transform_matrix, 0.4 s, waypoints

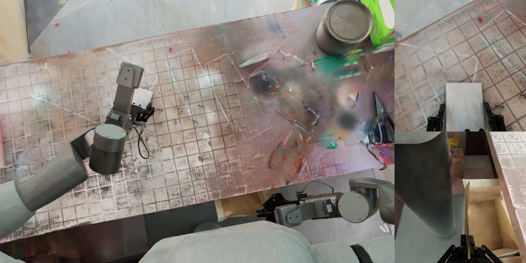R 83 -139 -54, 2 74 -67, 100 -2 0, 2. L 413 132 24, 53 -21 -82, -43 -90 -5, 59. Camera 151 19 961, 17 -3 -98, -17 -99 0
right matrix: 0.016 1.000 0.017 0.083 0.669 -0.023 0.743 -0.139 0.743 0.000 -0.669 -0.054; gripper: 0.002
left matrix: 0.732 -0.430 0.528 0.413 -0.382 -0.901 -0.205 0.132 0.564 -0.051 -0.824 0.024; gripper: 0.059

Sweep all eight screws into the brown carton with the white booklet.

right matrix: 0.019 1.000 0.016 0.081 0.667 -0.025 0.745 -0.136 0.745 -0.003 -0.667 -0.053; gripper: 0.000
left matrix: 0.731 -0.423 0.535 0.414 -0.375 -0.905 -0.203 0.134 0.570 -0.052 -0.820 0.026; gripper: 0.018
